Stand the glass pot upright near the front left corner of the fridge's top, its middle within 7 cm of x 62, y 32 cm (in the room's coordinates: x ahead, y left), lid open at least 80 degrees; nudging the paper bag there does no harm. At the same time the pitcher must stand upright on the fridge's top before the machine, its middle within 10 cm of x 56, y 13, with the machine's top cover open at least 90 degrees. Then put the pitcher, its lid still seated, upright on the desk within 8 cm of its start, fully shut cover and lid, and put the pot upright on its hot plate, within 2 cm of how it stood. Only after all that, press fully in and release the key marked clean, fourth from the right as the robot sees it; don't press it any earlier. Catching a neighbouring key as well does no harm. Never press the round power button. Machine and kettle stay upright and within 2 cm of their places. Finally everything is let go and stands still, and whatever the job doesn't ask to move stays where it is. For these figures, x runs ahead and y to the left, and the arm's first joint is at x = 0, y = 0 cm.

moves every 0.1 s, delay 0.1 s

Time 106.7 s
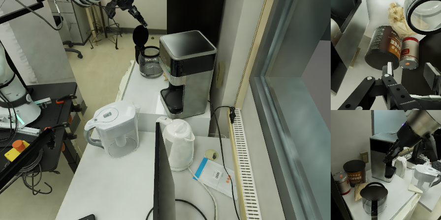C545 R473625528557582508464516592051e342543460

R483506540497484510500
R484506536497485509500
R483507537498484509500
R484507535498485509500
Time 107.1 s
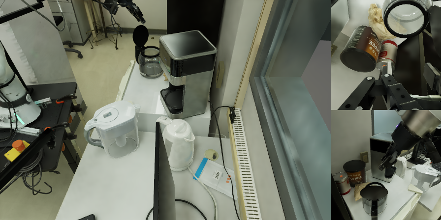C545 R467626542547587517447513584051e344544463

R484508533498486509500
R488506524498489507500
R490505520499491506500
R491505516499492505500
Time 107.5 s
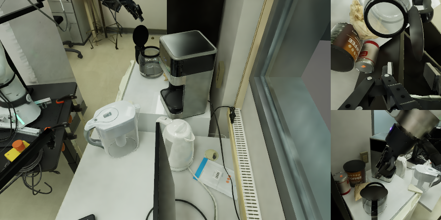C545 R464628551539589522436509576051e346545466

R491504515499492505500
R491504513499493505500
R492503511499494504500
R493503509499495504500
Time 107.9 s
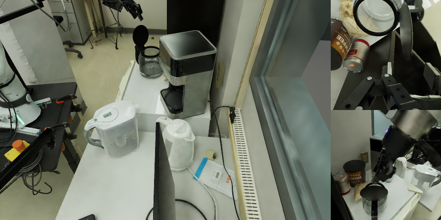C545 R462629555536590525431508572051e348546467

R493503508499495504500
R493503507499496504500
R493502506499496504500
R494502503499497503500
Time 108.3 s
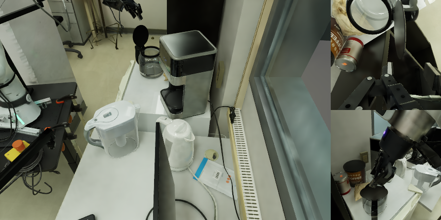C545 R461629558533590527427506569051e349547468

R495501501499498503500
R496501499499499503500
R497501498
R497501498
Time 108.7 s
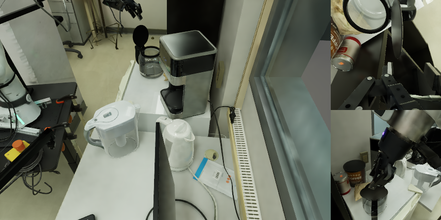C545 R461630559532591528426505567051e349547468

R496501498
R497500499
R498500499
hold
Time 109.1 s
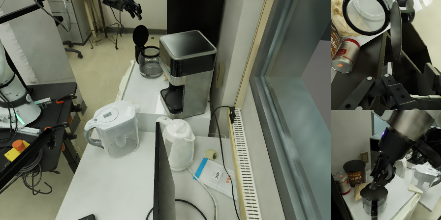C545 R460630559530591527426505567051e349547468

hold
hold
hold
R501511498
R503522497
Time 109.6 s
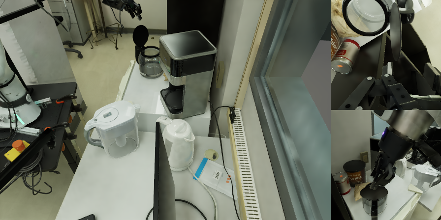C545 R460630559530592527426504567051e350547468

R505532495
R506538494
R510533490503500501500
R513525486506500503500
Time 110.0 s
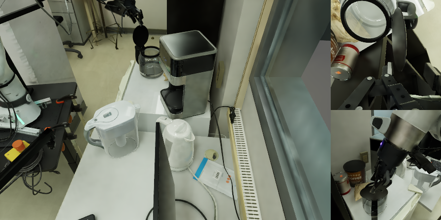C545 R462640557528592526426503567051e353549469

R517515482508500505500
R520509479509501506500
R522507479510501507500
R522507482510500509500
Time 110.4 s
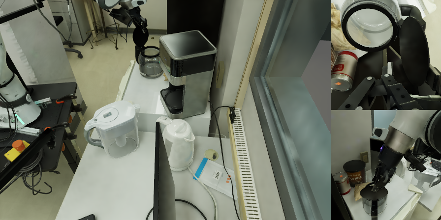C545 R466644552522592533426493567051e357550468

R522510483512500512500
R522512485513499514500
R524517485513500513500
R525521485511500512500
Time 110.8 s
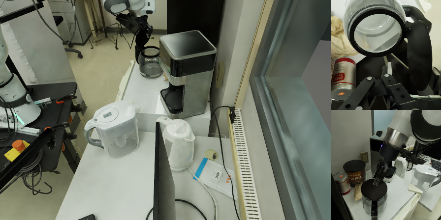C545 R472646546510589545428475565051e364553465

R524527486508500508500
R522530488506500506500
R518530492503500503500
R514529495
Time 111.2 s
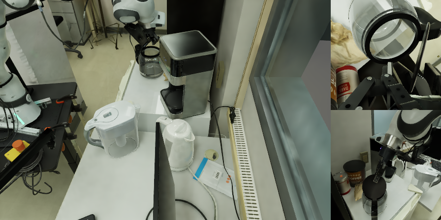C545 R479655539502585553431463562051e373559462

R511528497
R510527497
R511520495
R514514493
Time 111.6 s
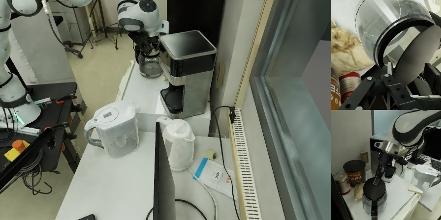C545 R481662538500585553431461562051e377563461

R515506490
R516501488
R505490484
R494480481
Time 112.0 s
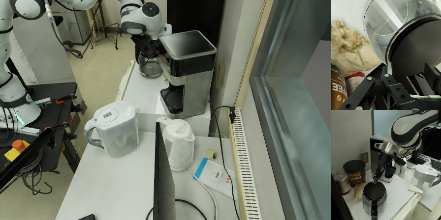C545 R485663535501584554432461562051e379564460

R476480486499502499500
R460480491499504497500e457464500
R446485496499506496500e446458502
R438491496499508494500
